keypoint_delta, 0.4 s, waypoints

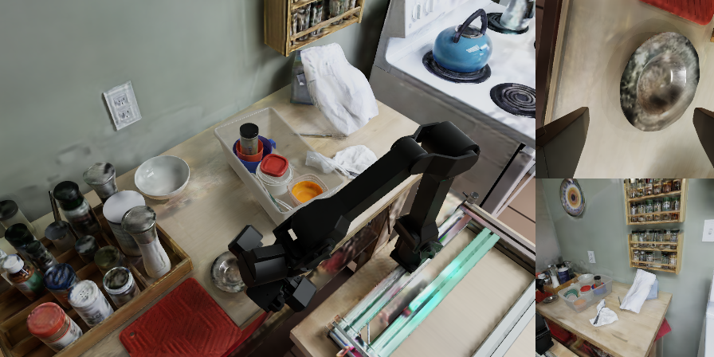R -16 740 388, -42 87 26, -72 -49 48, 65. Camera 815, 0 75 66, 100 0 0

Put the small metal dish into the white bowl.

R496508504471481517529520482
